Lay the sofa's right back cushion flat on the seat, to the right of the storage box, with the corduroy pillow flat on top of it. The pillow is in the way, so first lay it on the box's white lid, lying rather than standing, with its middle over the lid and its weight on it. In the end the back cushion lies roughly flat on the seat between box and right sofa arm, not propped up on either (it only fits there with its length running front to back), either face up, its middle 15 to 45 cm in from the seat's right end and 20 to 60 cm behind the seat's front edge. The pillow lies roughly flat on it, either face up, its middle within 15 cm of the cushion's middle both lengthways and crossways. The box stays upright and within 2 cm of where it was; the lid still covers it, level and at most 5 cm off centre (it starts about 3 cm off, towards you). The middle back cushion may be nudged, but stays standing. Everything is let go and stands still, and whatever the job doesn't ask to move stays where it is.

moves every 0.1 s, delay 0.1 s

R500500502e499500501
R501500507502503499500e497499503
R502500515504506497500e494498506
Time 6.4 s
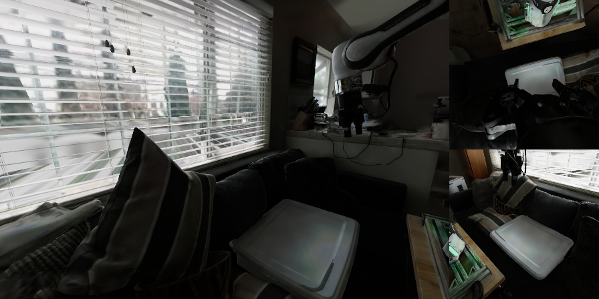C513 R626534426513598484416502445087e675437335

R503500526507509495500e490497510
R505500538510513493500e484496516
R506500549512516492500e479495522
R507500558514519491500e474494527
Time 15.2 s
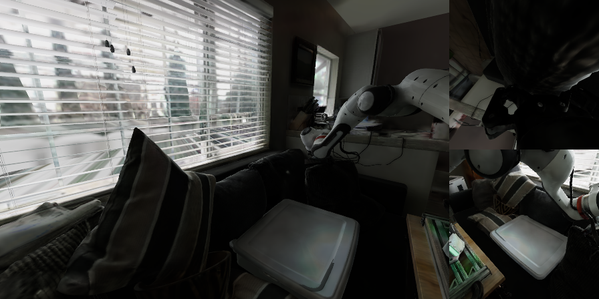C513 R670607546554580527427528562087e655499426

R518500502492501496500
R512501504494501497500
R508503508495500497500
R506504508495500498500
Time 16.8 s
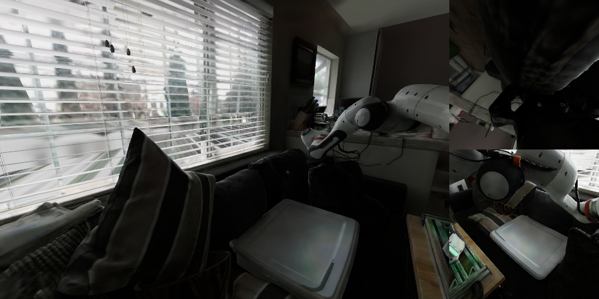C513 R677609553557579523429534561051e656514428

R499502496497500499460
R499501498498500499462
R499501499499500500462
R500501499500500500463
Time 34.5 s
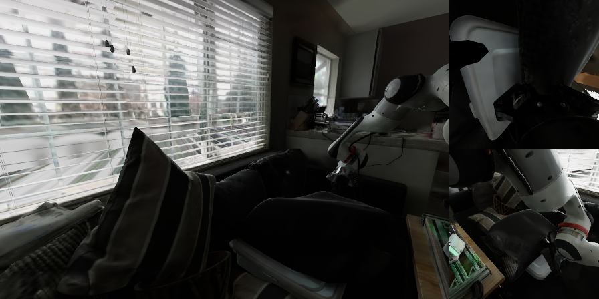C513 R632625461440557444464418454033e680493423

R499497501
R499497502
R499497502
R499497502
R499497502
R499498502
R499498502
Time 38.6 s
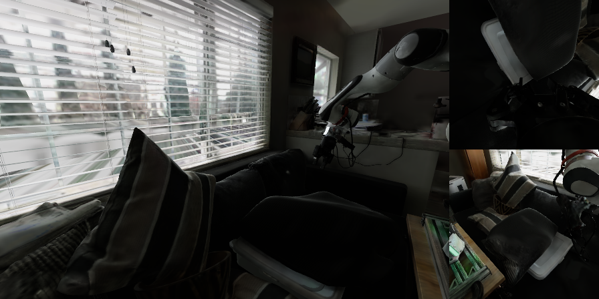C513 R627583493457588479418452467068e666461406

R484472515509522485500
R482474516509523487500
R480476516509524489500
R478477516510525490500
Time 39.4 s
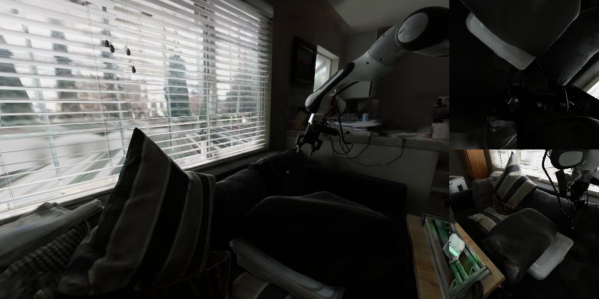C513 R610568505470595508405469502068e655453397

R472483515512527499500
R470483515512527500500
R470482515512527501500
R469482515512527502500
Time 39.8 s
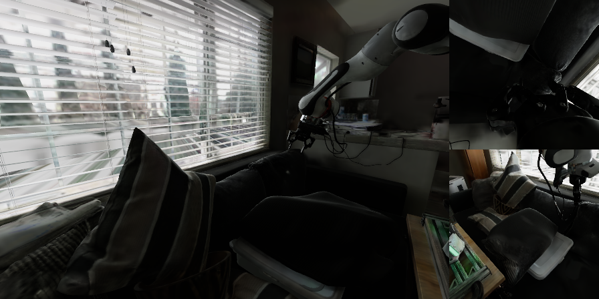C513 R600564511474593524408468523068e649452395

R469481515512526502500
R468482516513526503500
R477487511510519502500
R477489512509517503495
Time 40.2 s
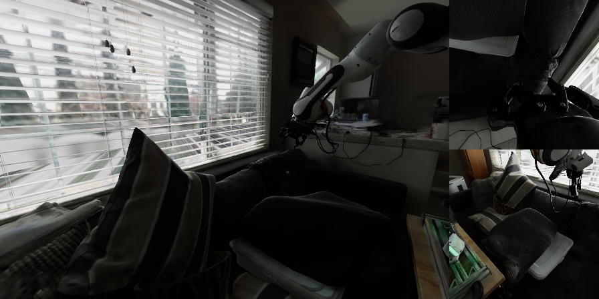C513 R591559515481590539416464542068e642452393

R479490514509517503495
R480490517510516502500
R482493515508512502500
R481494514507510502500
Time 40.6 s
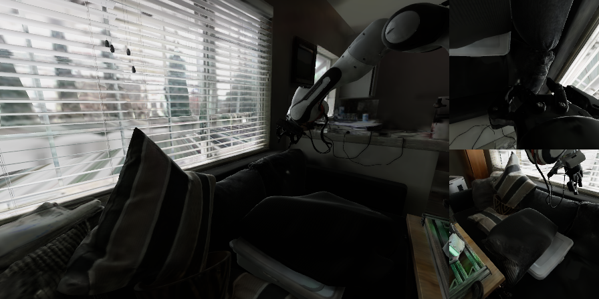C513 R586556517486587547424460552063e636453390

R483495514507509502500
R484494514507508502500
R484494513507508502500
R484494512507507502500
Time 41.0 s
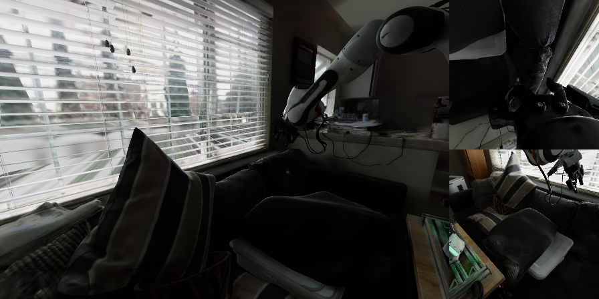C513 R583555519490586550429458557063e632454390

R484495512507507502500
R484495511506506502500
R486495510506505502500
R488496509505503501500
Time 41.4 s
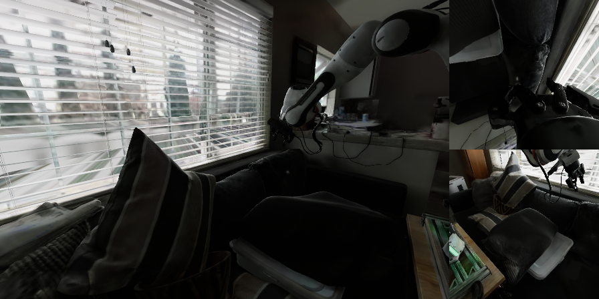C513 R581554521492584553433456560063e629455389

R491497507505502501500
R493497506504501501500
R493498505504501501500
R493497505504501501500
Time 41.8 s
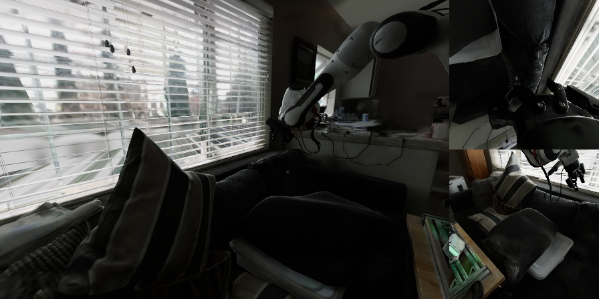C513 R580554521493584555435455561063e627456389

R493498504503500501500
R495499503
R498500502
hold
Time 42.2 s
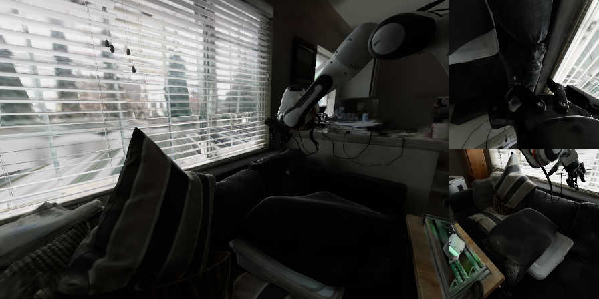C513 R578553522493582557435453560063e626457389

hold
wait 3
R494511507500499499500
R488523514501499498500
R483532521501498497500
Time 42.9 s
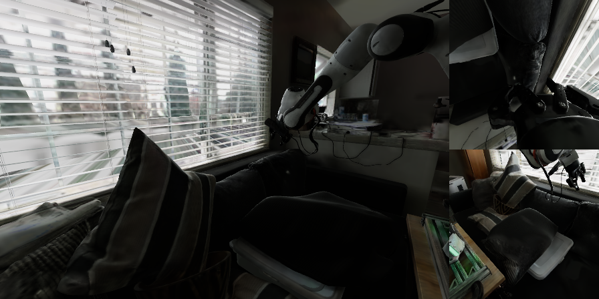C513 R578554523493582557435453559063e625458390

R479540526502497497500
R476542530502497497500
R476542531502497498500
R477540533502497498500
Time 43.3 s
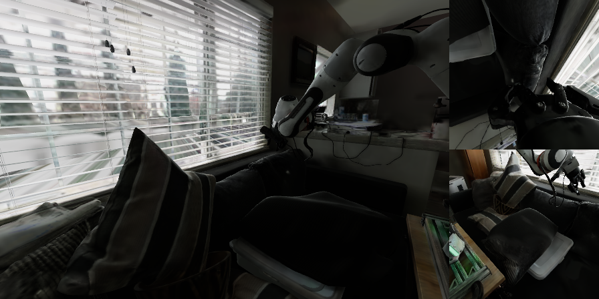C513 R573564528495581558431455557063e620467395

R478539534502497498500
R478537534502497498500
R479538534502498499500
R479539534501498499500
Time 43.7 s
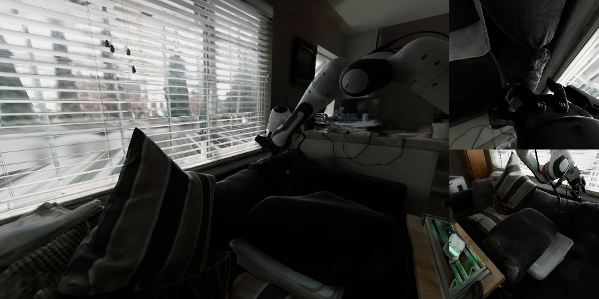C513 R566576535496580560428456554063e615479402

R483534531501498499500
R487533531
R491530530499500499500
R494522524
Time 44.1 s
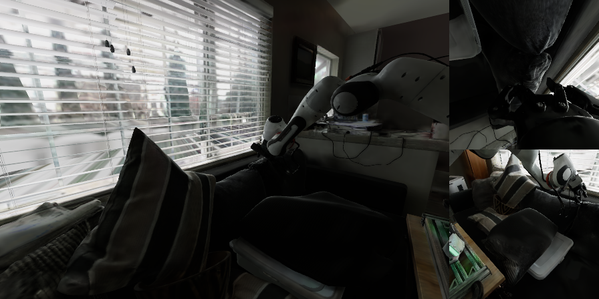C513 R561587542495579562426456551063e613493408

R496519523
R498516520
R499515519
R500511515
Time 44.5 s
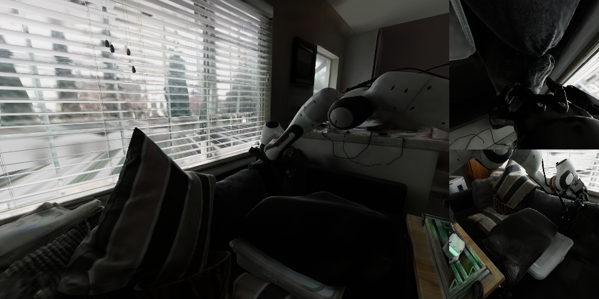C513 R560593548496578562426456551063e614504412

R501510513
R501508511
R501508510
R501508510
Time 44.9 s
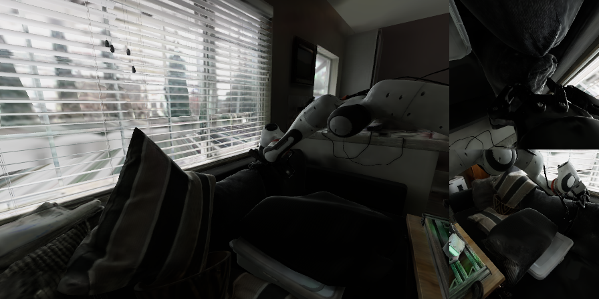C513 R559596550496578562426456551063e615510414

R502508510
R502508510
R503507509
R503506506497499500494
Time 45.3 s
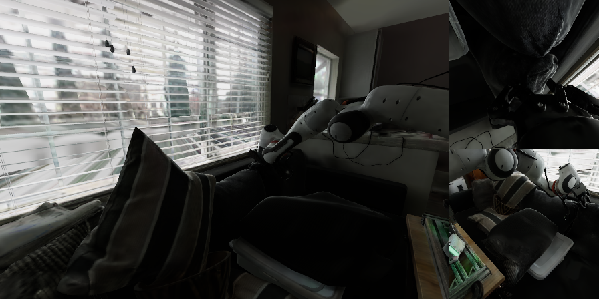C513 R559597553496578563426455551063e616515415

R504506504497499500494
R504506502497500500500
R504505501497500500500
R505505500496500500500
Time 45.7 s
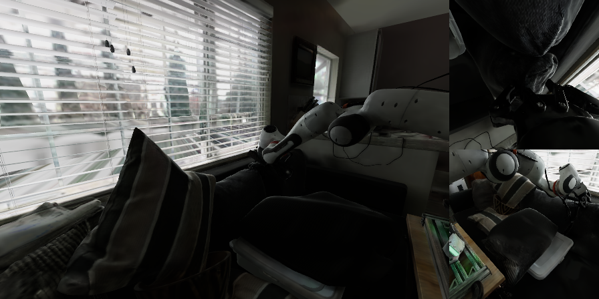C513 R559598554496577563426455550057e617518415

R505504500497500500500
R504504500
R504504499
R502504499
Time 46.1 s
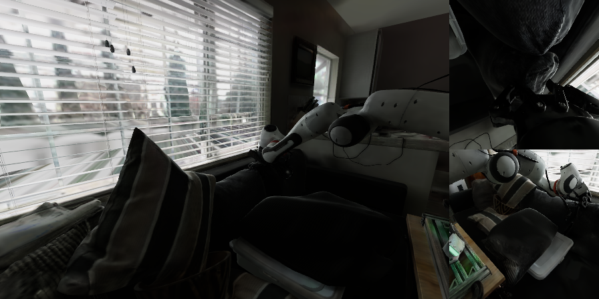C513 R559598554495579562426456551057e618519416

R501503498
R501503498499500499495
R501502498499500499495
R501502499
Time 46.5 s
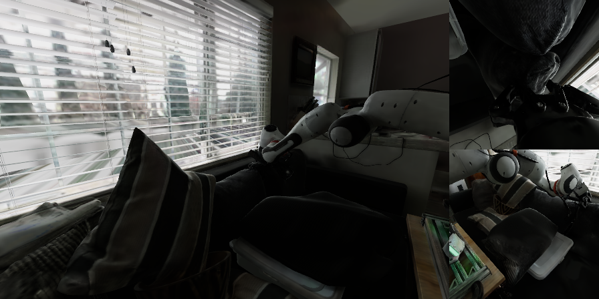C513 R560599554496579561426457551054e618519416

hold
hold
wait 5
R499501499500500500460
R499501499500500500460
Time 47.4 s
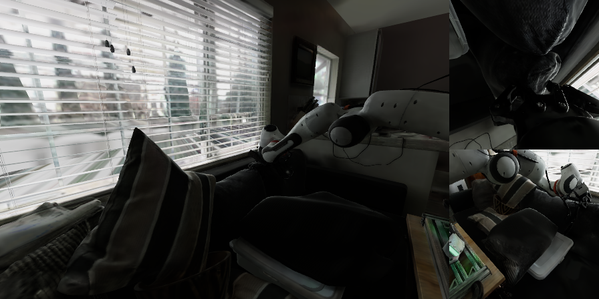C513 R560599554496579561426457551051e618519416

R499500499500500501460
R499501500500500501460
R500502499500500501462
R500502499500500501462
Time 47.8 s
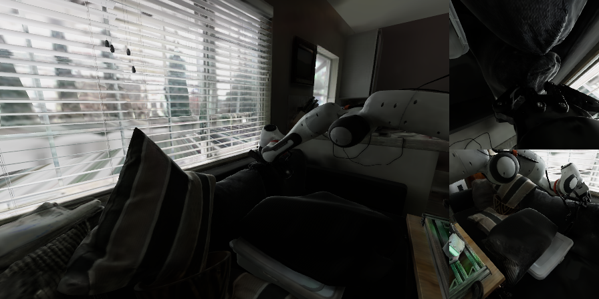C513 R560598554496579561426457551038e618519416

R500502499500500501463
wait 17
R505485500500501503490
R510468501499503506490
R516452502499504509490
R521436503499505510490
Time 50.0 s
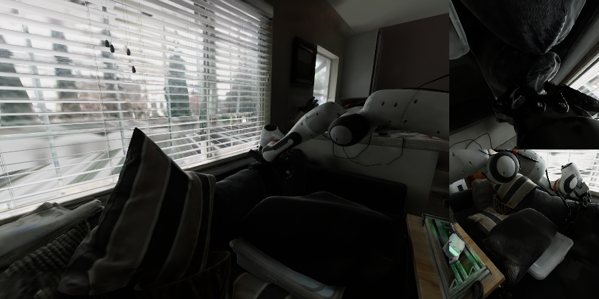C513 R560598554495580560427457552038e619517416

R526422506500505511490
R523427507501505509490
R526421507501504508490
R530419506501503508490
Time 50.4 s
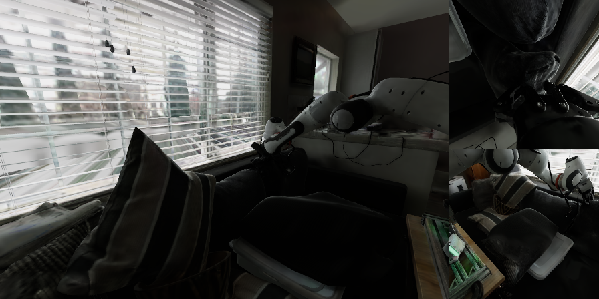C513 R564589554490582557433452557037e621507417

R526432504501502506490
R529429504501502506490
R534428502500501504490
R539425501499499503490
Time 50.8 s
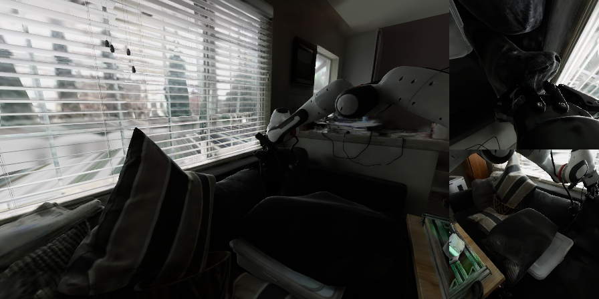C513 R569577556486582556437449559037e626497417

R534435500
R540434496498497500490
R545433493498496500490
R539440494499497499490
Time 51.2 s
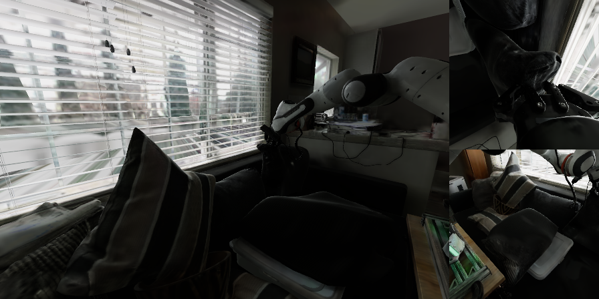C513 R575567556481583552439449560037e632489417

R545435495499497499490
R550433496498496499490
R542441497500497499490
R550439496500496499490
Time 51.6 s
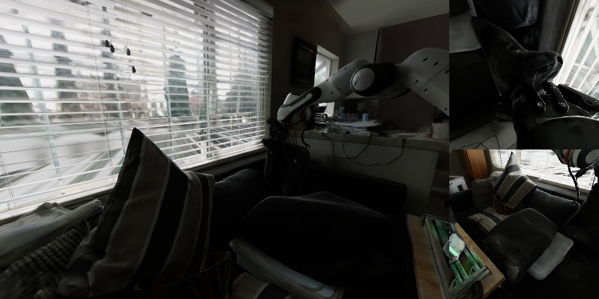C513 R583559555478586546437451560036e638481416

R556439494501494499490
R548446496502495499490
R553451492503493498490
R555458489503491497490
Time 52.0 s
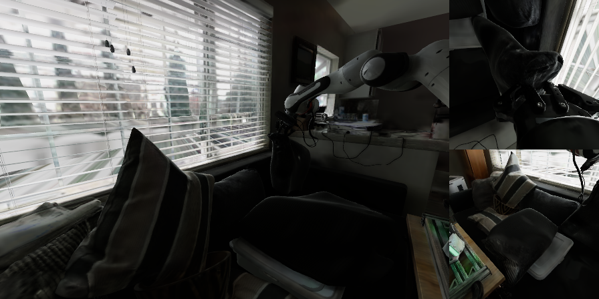C513 R592550553473587541434452558035e645475415

R559464485503489497490
R550468489504492497490
R553471489504490496490
R557475488505489495490
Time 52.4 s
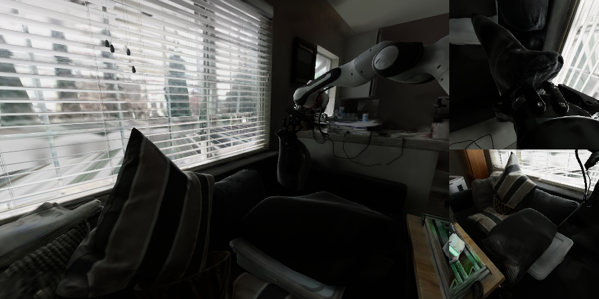C513 R602546549468588536429453552035e653469412

R559477487505487494490
R554478491505490495490
R552481494505491494490
R548483497506492494490
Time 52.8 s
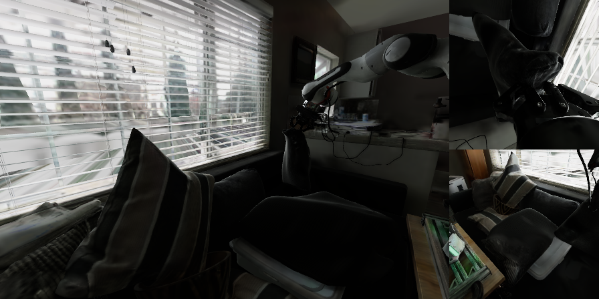C513 R612544544464588529422454543035e660465410

R544485499506493494490
R542485502506495495490
R539485504507496495490
R537486505507497495490
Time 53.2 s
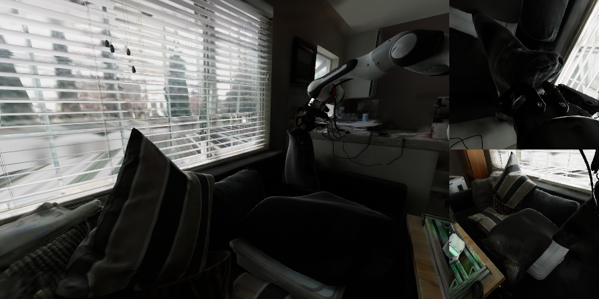C513 R618544540462589525419455536035e663463408

R535486506507498494490
R534486506507498494490
R534487506506498494490
R534486506506498495490
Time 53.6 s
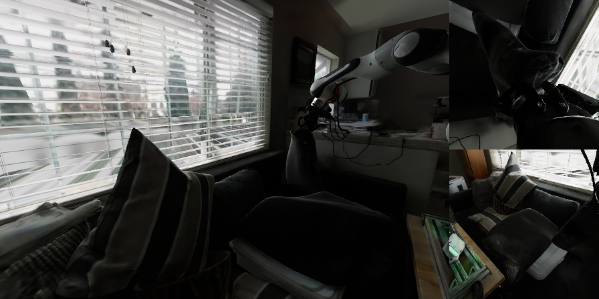C513 R621544539461589523417455533035e665463408

R532486507506499495490
R529485509507501495490
R526485510507502495490
R524485511507502495490
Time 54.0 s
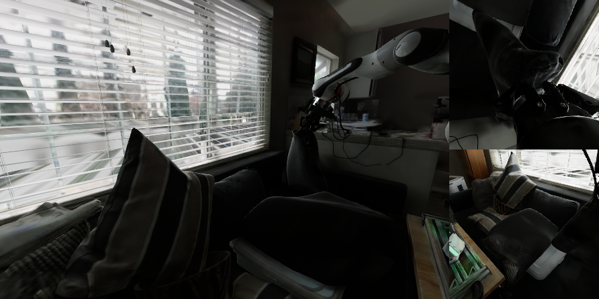C513 R624545538461589522416456530035e666463407

R524485511507503495490
R524485511507503495490
R524485511507503495490
R524485511507503495490
R524485511507503495490
R524485511507503495490
R524485511507503495490
R524485511507503495490
R524485511507503495490
R500500500500500500490
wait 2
R503496503
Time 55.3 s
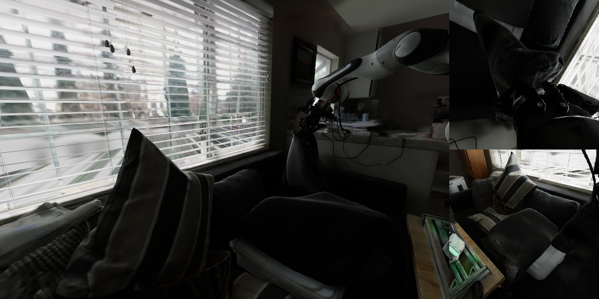C513 R623546537460590520415456529035e666463408

R505494504
R505494504
R505494504
R519494498503497498490
R532494491505492496490
R532495491505492495490
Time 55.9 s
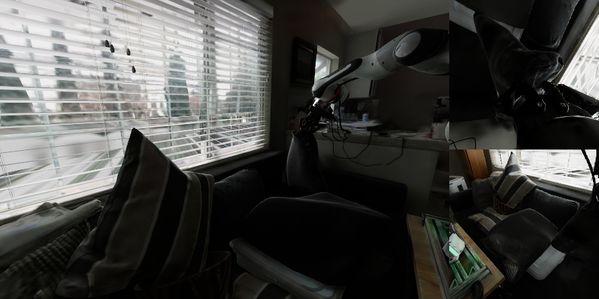C513 R623546537460589520415455528035e667463407

R538495487506489494490
R537496486506488493490
R536496485506488492490
R527496488505491494490
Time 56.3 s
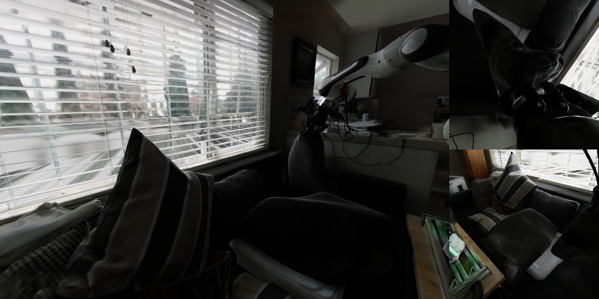C513 R632546534460590519412457519035e670461405

R522496488505492494490
R518496487504493494490
R516496487504493495490
R514496488503494495490
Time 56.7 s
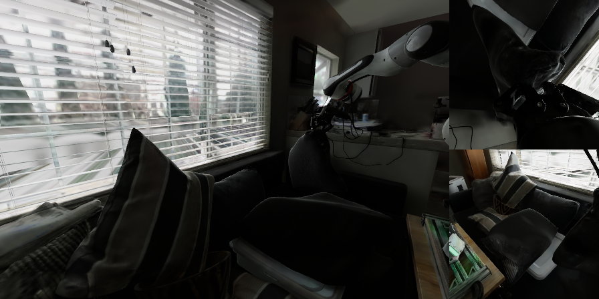C513 R639546532462590519410459512035e672459403

R512495488503494495490
R510494488503495495490
R509494488503495495490
R509493487503495495490
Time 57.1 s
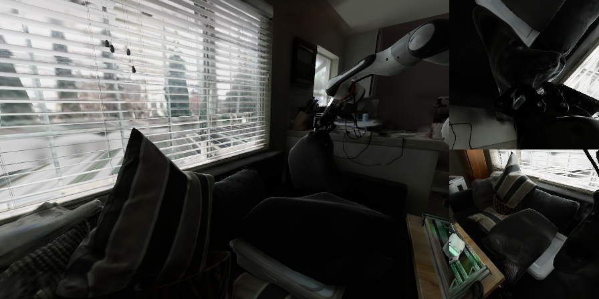C513 R643546531462591518408460508035e673458402

R508493488503496496490
R505492490502497496490
R503491491502498496490
R501491492502498496490
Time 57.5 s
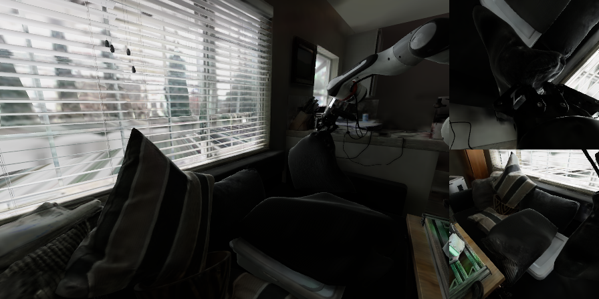C513 R645547530463591518408461505035e674458402

R501491492502498496490
R501491492502498496490
R500490492502498497490
R500490494502499497490
